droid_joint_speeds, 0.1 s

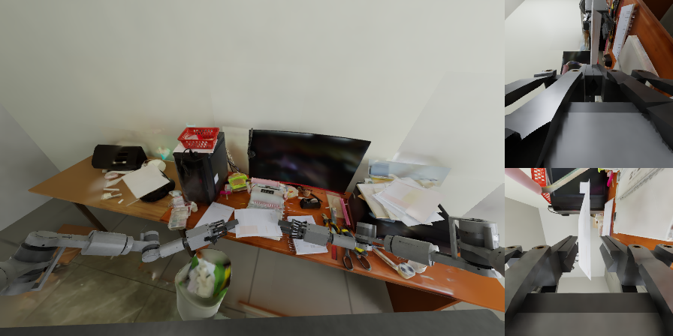R joints 127 -55 -156 -59 14 -44 129, 561 -151 138, 33 94 -5, 0 -5 -100, 33. L joints 51 63 2 -61 125 50 -93, 560 61 168, 39 -92 0, 0 0 -100, 0. Torso joints 36. Base. Camera 97 1 845, 79 -3 -61, -3 -100 1

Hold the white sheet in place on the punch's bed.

[-0.05, -0.07, 0.10, 0.04, -0.08, 0.00, 0.03, 1.00, 0.00, 0.00, 0.00, 0.00, 0.00, 0.00, 0.00, 1.00, 0.000, 0.000, 0.000, 0.00]
